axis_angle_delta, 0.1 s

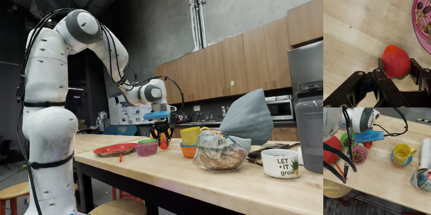R 514 -106 30, -1 0 -100, -16 99 0, 41. Camera -301 -552 195, 88 47 3, 47 -87 -12

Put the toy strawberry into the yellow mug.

position: -0.2 0.0 0.2; rotation: -0.13 0.82 -0.56 0.4; gripper: 0.1
